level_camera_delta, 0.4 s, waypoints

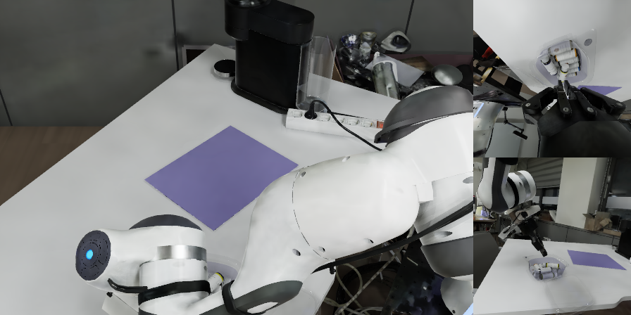R -74 858 617, 37 81 45, -78 0 63, 12. Camera 962, 0 65 76, 100 0 0

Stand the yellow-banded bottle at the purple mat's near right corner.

R494514512500501501522
